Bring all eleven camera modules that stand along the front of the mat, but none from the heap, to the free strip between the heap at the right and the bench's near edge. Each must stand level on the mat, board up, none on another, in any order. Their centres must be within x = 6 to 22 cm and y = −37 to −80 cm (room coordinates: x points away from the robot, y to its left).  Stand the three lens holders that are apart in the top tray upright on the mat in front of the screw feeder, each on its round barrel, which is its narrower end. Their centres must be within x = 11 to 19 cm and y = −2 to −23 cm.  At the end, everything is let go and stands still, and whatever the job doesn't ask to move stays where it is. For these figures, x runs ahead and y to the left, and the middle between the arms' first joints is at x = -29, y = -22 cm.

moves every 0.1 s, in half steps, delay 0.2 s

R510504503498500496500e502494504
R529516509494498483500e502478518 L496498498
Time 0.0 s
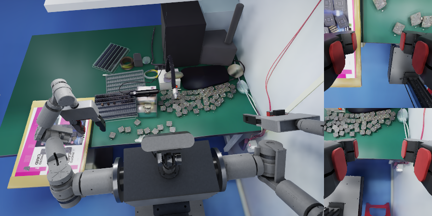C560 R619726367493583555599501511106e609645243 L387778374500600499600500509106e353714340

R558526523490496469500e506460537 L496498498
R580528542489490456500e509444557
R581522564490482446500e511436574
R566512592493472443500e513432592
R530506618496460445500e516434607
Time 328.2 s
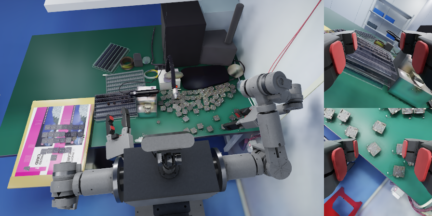C560 R609791393470590530571500570106e584655361 L420779405486497599591461512106e369765293

L439532575495522544500e398424508
L419536569493518541500e409420501
L411536554492512537500e426426495
L419528539493508529500e444438493
L445516522494504517500e466460494
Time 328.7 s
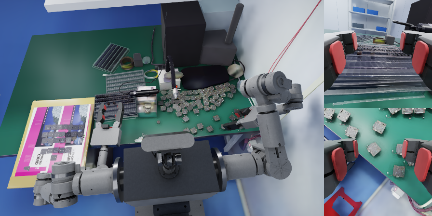C560 R609791393470590530571500570106e584655361 L403787423505500600600498495106e348749295

L477506507497502506500e486484496
L498502502
hold
hold
hold
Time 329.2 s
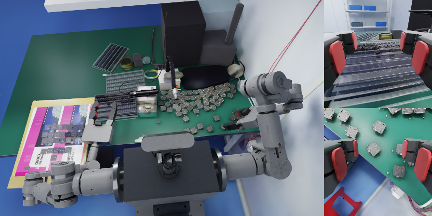C560 R609791393470590530571500570106e584655361 L396790426507503600600505493106e341742294

hold
L500502500
L502504502
L504504502
L502502502
L502504502
L504504502
L504502500
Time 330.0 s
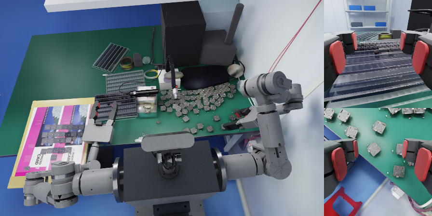C560 R609791393470590530571500570106e584655361 L396790427507503600600505493106e342743294

L502504500
L502504502
L502502502
L500504500
L500504500
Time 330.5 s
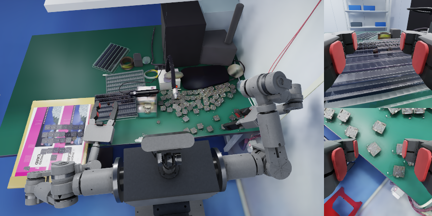C560 R609791393470590530571500570106e584655361 L397791427507503600600505493106e343743295

L500504500
L500504500
L500504500
L500506500
L500506500
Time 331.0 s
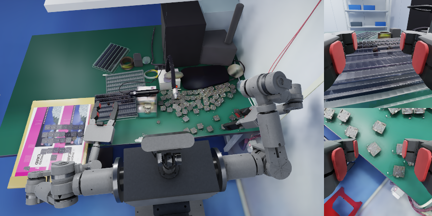C560 R609791393470590530571500570106e584655361 L397792427507503600600505493106e343744295

hold
L500502500e503506490
L500504500e503506490
L500506500
L500504500
